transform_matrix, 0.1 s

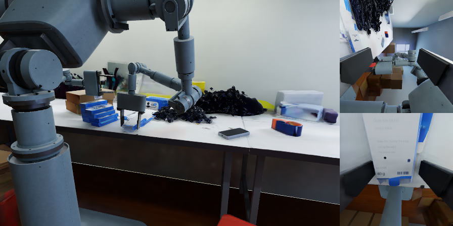R 305 -54 26, -2 8 -100, 0 -100 -8, 87. L 440 124 225, 1 -100 -1, -1 -1 100, 88. Camera -647 -542 382, 93 26 -26, 27 -96 0
right matrix: 1.000 0.005 -0.017 0.305 0.006 -0.996 0.085 -0.054 -0.016 -0.085 -0.996 0.026; gripper: 0.087
left matrix: 1.000 -0.009 0.013 0.440 0.013 -0.006 -1.000 0.124 0.009 1.000 -0.006 0.225; gripper: 0.088

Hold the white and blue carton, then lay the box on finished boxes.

right matrix: 1.000 0.005 -0.017 0.305 0.007 -0.996 0.085 -0.054 -0.017 -0.085 -0.996 0.025; gripper: 0.088
left matrix: 1.000 -0.009 0.013 0.440 0.013 -0.006 -1.000 0.124 0.009 1.000 -0.006 0.226
